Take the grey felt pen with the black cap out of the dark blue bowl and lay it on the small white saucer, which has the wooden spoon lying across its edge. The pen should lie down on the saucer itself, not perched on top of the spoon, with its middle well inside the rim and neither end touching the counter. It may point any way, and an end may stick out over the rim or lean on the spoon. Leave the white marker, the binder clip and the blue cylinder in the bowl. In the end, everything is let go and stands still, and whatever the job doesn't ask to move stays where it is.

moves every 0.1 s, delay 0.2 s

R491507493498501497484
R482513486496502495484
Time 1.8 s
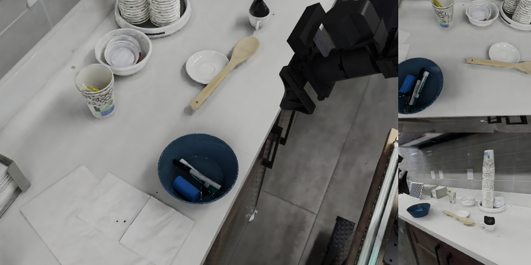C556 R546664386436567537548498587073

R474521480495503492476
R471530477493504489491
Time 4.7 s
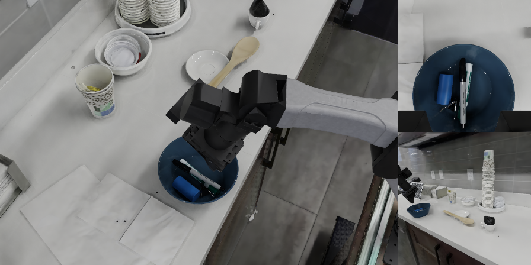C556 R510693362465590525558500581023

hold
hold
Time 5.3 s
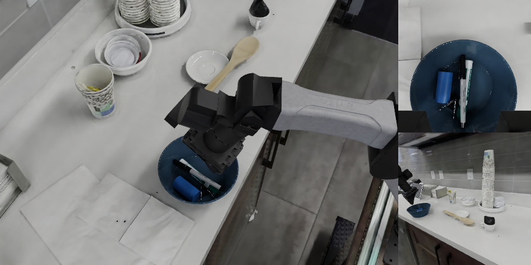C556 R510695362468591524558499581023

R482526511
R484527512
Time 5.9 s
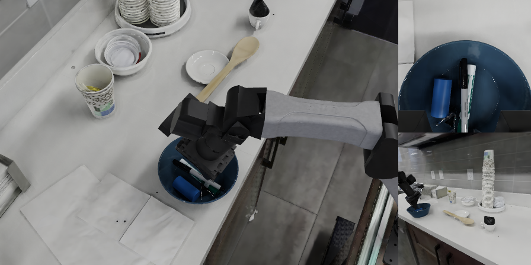C556 R507705363468592524558499581023

R491513508
R492513508
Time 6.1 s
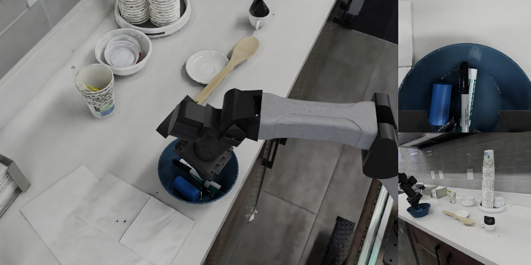C556 R506707364468592524558499581023

R494515508
R495516508
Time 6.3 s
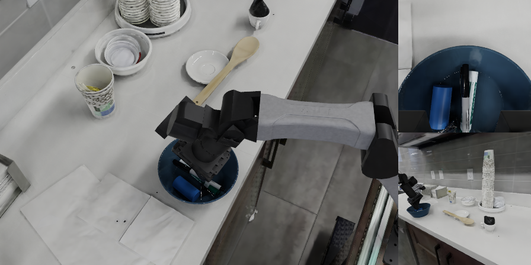C556 R505708364467591524558500581023

R495516508
R494513507
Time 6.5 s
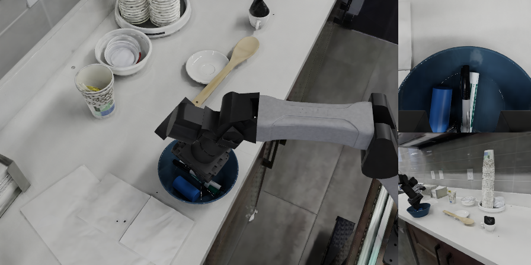C556 R504710364467591524558500581023

R495510507
R496508506
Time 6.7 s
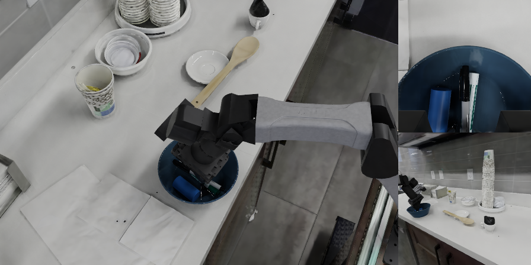C556 R504711365467591524558500581023

R497508506
R498508506
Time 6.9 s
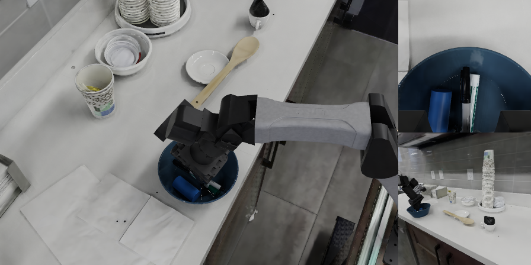C556 R504711365467591524558500581023

R498508506
R499508505
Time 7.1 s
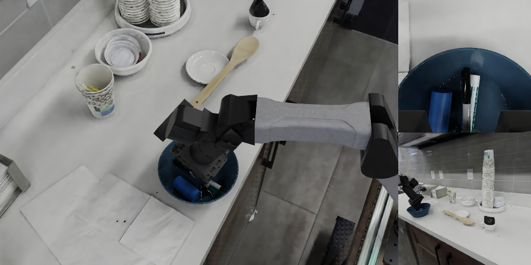C556 R504711365466591524558500581023

R500507504
R502507502
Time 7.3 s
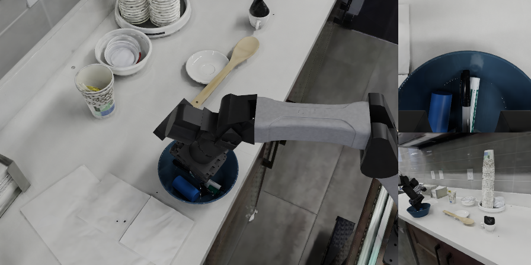C556 R503711366465591524558501581023

R504506500500500497500
R503500499
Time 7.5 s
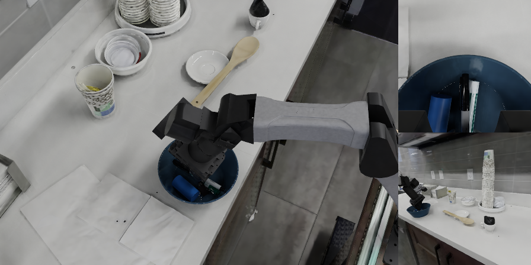C556 R502713367465591524558501582023

R502494499
R500492499
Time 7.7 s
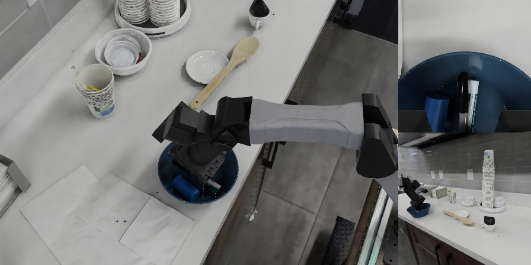C556 R503715367468592524558499582023

R499492499
R499492499
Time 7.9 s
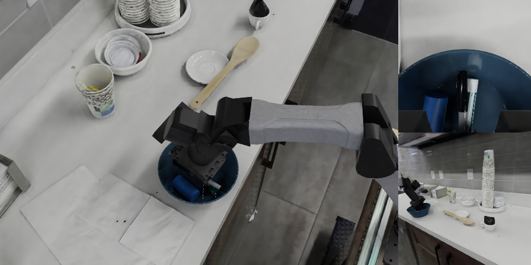C556 R503715367468592524558499582023

R499493500
R499493500
R499493500
R499494500
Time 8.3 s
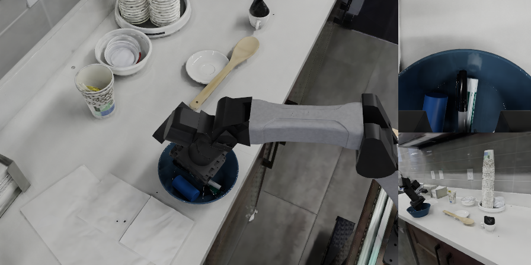C556 R503715366468592524558499582023

R498494500
R498494500
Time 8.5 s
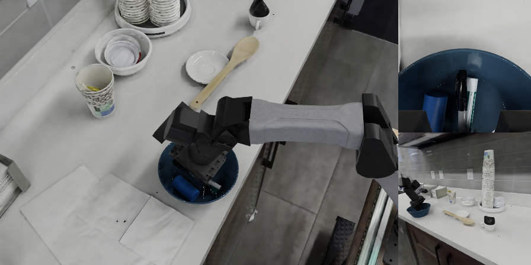C556 R504715366469592524558499582023

R498495501
R499496501
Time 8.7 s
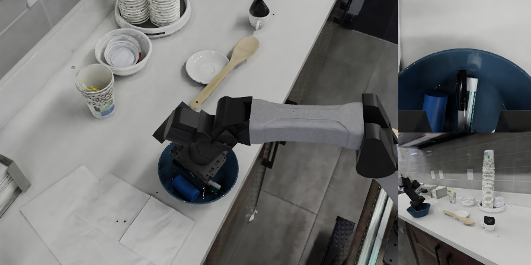C556 R504715366469592524558499582023

R499496501
R499496500
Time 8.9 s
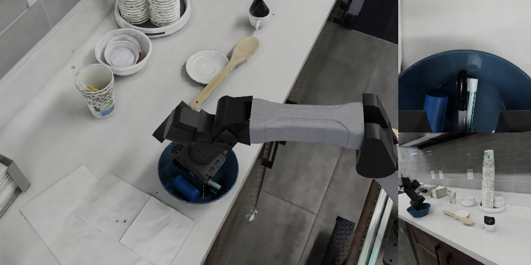C556 R503714366468592524558499582023

R499497500
hold
hold
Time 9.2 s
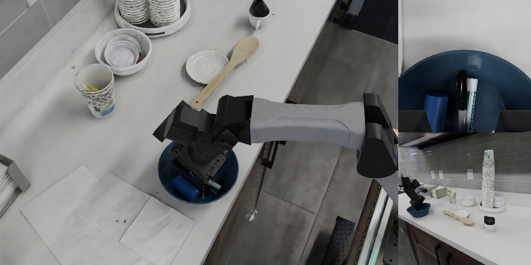C556 R503714367468592524558499582023

R499500501
R499499501
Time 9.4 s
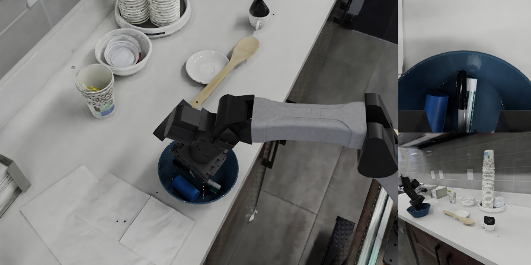C556 R503713367468591524558499581023

hold
hold
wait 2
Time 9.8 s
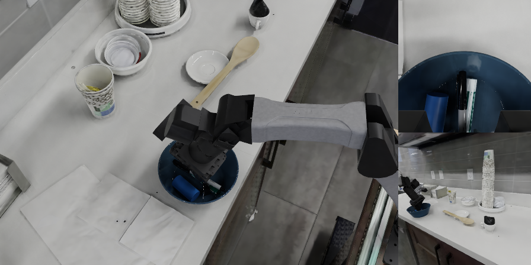C556 R503713367467591524558499581023

R500500500500500500477
R500500499500500499477
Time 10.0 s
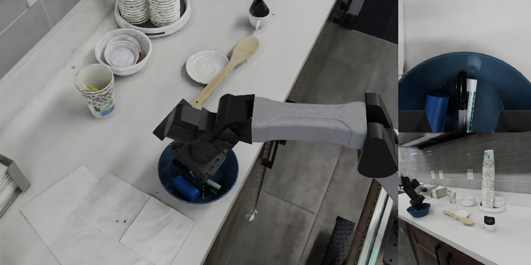C556 R503713367467591524558499581023

R501501499500500499489
R501501500500500499493
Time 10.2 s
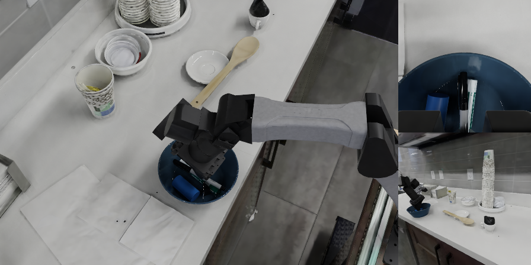C556 R503713367467591524558499581009

R502504500500500498493
R502505500500500498493
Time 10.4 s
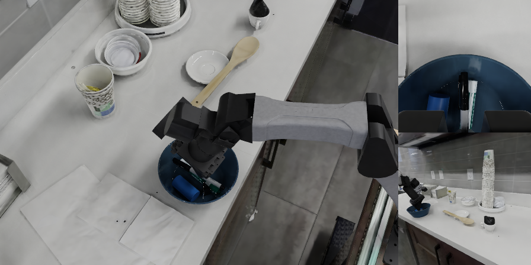C556 R503712367466591524558500581007

R502504500
R501504500
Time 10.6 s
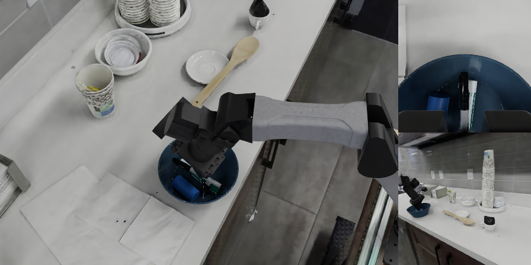C556 R503712367466591524558500581007

R500504500
R500504500
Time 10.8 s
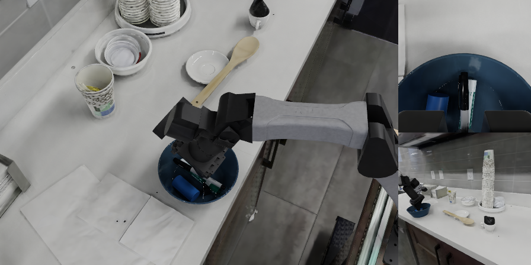C556 R503712367467591525558499581007

R500503500
R500503500
R500503500
R499503500
R499503500
R499503500
R500503500
hold
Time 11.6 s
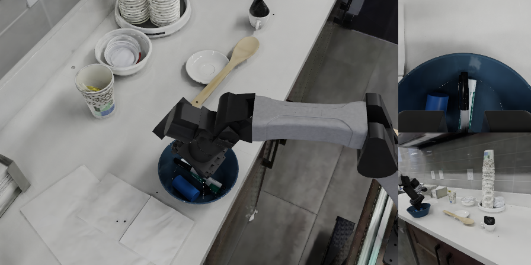C556 R503712367467591525558499581007

hold
hold
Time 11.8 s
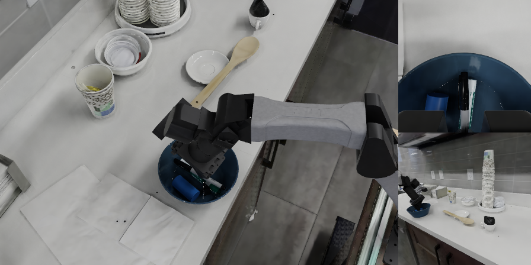C556 R503712367468591525558499581007

R500490500500500503493
R500480500500500505493
R501463501501501510493
R502446501502501514493
R502437511501507518493
R501436520500514520493
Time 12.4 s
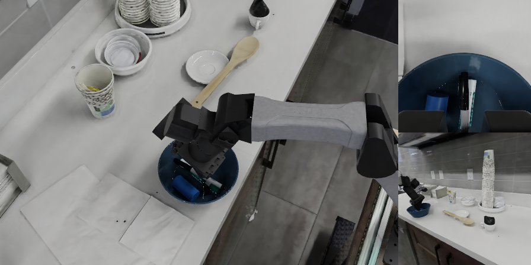C556 R503711367466591525558499581007

R499452532498520519493
R496467540497523517493
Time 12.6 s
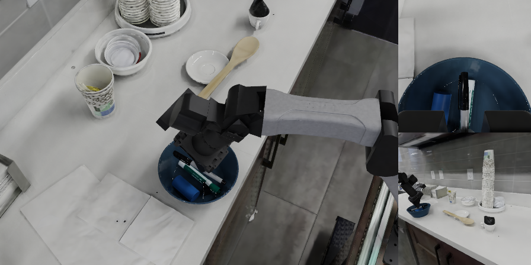C556 R503703367461588526560503580007

R495478542496525515493
R494480541496525515493
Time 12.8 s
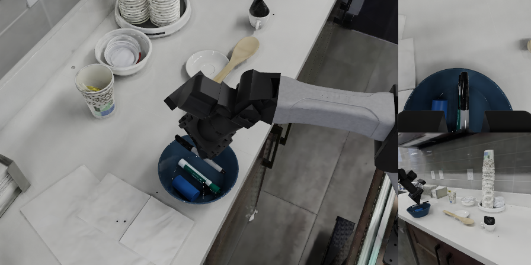C556 R504698373457585529567509573007

R493481540496525515493
R491483541496525515493
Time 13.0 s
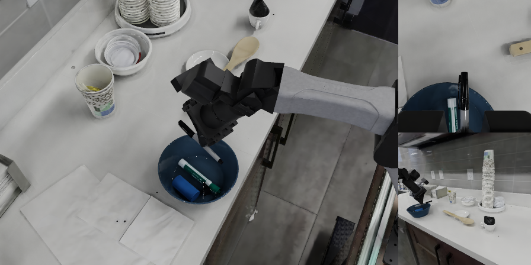C556 R504697379457584533576513564007

R492487544496525515493
R493493545496525514493
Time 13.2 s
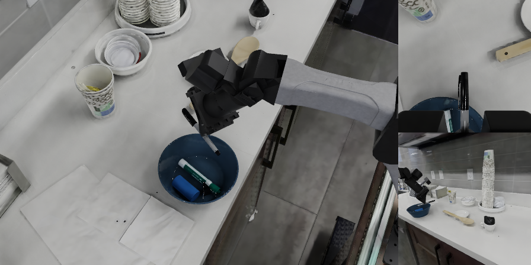C556 R504695385457583537582519554007

R495498546496525513493
R496500547495525513493
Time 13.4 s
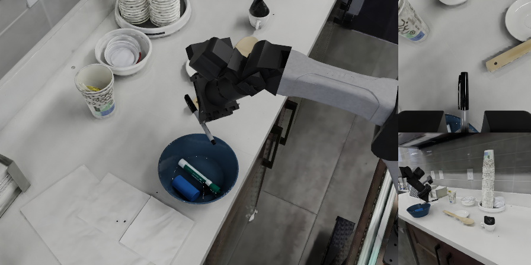C556 R503693392457581541587525542007

R497499547496525513493
R498496549496526514493
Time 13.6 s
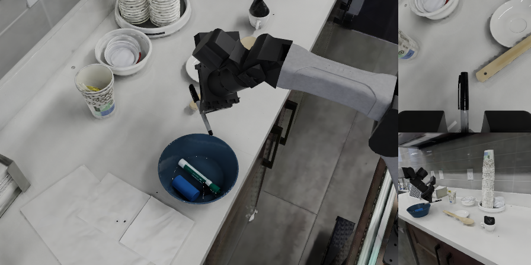C556 R504694399459580544591530530007

R499495549497525514493
R500495549497525515493
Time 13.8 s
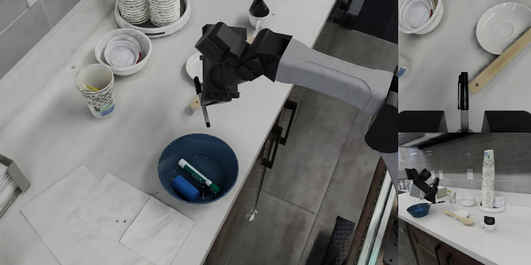C556 R505696406462579547592534518007

R499495535499518512493
R500496535499518511493
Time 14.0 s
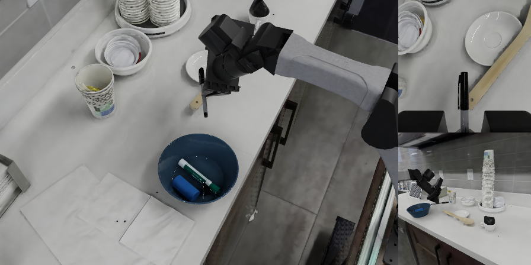C556 R505696413464579550592539505007

R501496535499517511493
R500497531499515510493
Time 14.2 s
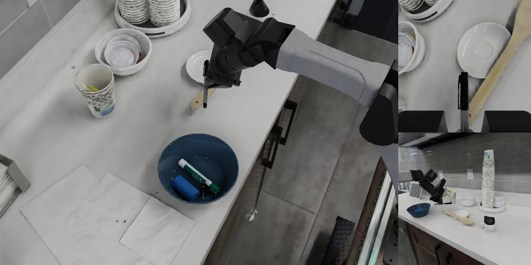C556 R507696419466578553590543495007

R503498532499515509493
R503497529500513508493
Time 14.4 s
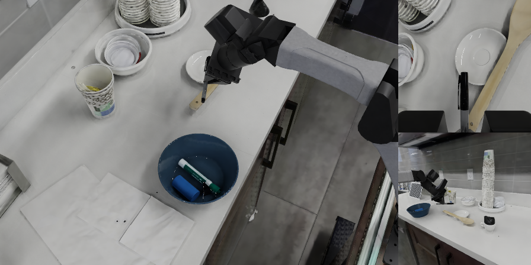C556 R507697423467577555588546488007

R501495525500511508493
R501495522501510508493
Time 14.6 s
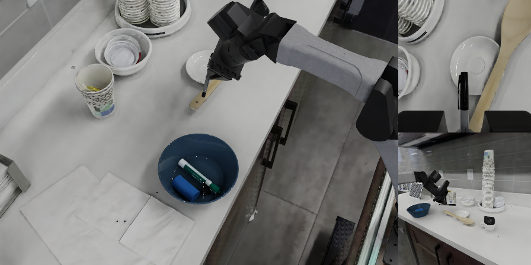C556 R508698428470577556586548481007

R499495516501507506493
R499496514501506505493
